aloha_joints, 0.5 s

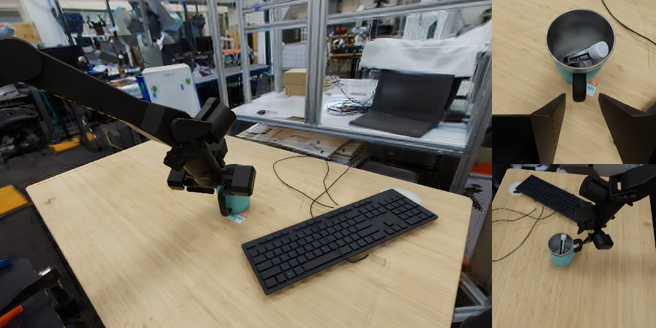R joints -2 129 90 -22 -14 -22, 530 24 106, 48 23 -85, 41 -91 -2, 41. Camera 212 -351 430, 66 59 -47, 63 -77 -9
[-0.036, 2.250, 1.576, -0.385, -0.251, -0.385, 0.48]

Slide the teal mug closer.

[-0.022, 2.273, 1.582, -0.358, -0.241, -0.368, 0.51]
